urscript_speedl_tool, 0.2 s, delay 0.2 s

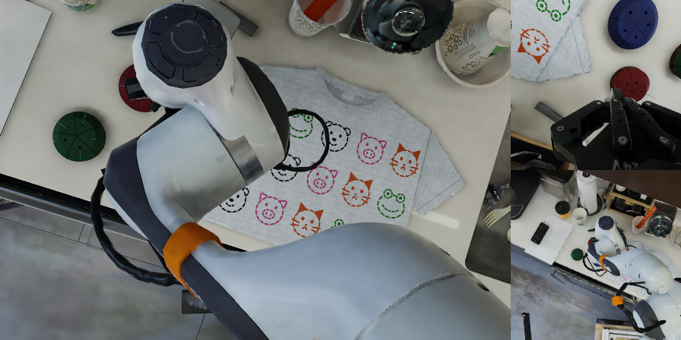R -8 751 129, -3 100 7, -97 -1 -24, 2. Camera 1010, 15 99 1, 99 -15 0

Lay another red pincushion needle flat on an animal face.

speedl(in_tool([0.107, -0.101, 0.021, 0.00, 0.24, 0.30]), a=5)
rq_move(255)
